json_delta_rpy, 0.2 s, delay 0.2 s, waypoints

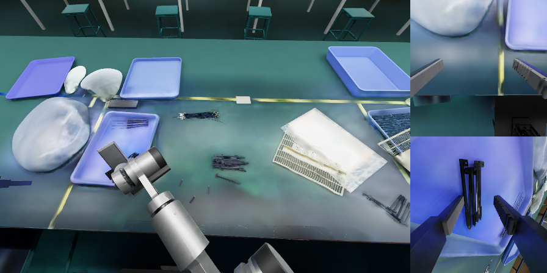R 521 150 31, 48 45 -76, 55 52 65, 40. L 404 399 133, 33 0 -95, -1 -100 0, 92. Camera 274 -154 584, 55 1 -83, 3 -100 0

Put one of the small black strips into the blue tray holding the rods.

{"right": {"position": {"x": 1.1, "y": 0.9, "z": 1.7}, "rotation": {"roll": 0.3, "pitch": 0.4, "yaw": -0.1}, "grip": 0.44}, "left": {"position": {"x": 0.0, "y": -0.1, "z": 0.4}, "rotation": {"roll": 0.0, "pitch": -0.1, "yaw": 0.0}}}
